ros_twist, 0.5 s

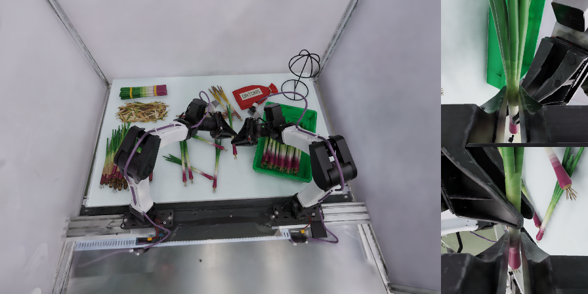R 278 -60 130, 15 89 -42, 3 -43 -90, 13. L 319 -55 127, 14 -89 -43, 1 -44 90, 13. Camera -169 13 963, 45 -1 -89, -5 -100 -1

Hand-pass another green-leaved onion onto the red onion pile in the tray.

right_twist: {linear: {x: 0.000, y: 0.000, z: -0.002}, angular: {x: 0.00, y: 0.00, z: 0.00}}
right_gripper: {position: 0.011}
left_twist: {linear: {x: 0.000, y: -0.002, z: -0.001}, angular: {x: 0.00, y: 0.02, z: 0.00}}
left_gripper: {position: 0.034}
